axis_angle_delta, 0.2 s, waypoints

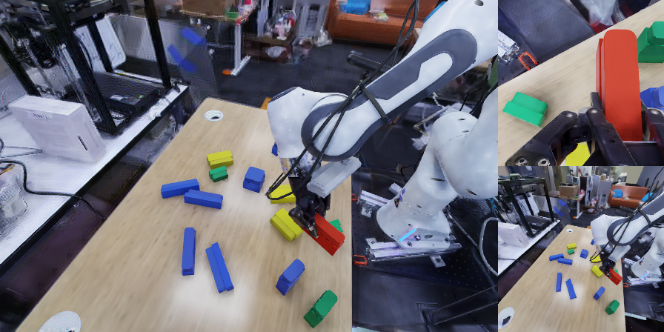R 317 173 154, -42 36 -83, 63 78 3, 32. Camera 467 513 693, 7 -69 -72, -98 -16 5

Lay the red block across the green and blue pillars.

position: 0.4 2.1 0.0; rotation: -0.79 0.58 -0.20 1.4; gripper: 0.0
